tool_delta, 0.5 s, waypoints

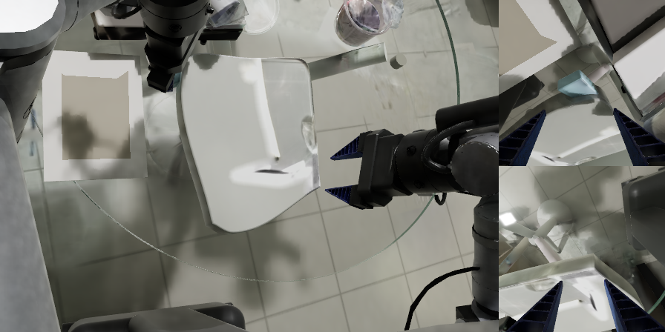R 404 641 153, -16 98 7, -21 4 -98, 57. L 129 642 316, 21 98 3, 36 -10 93, 93. Camera 720, 35 91 22, 93 -36 0

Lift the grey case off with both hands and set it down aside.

R504505543500499501499 L512492553501501497499
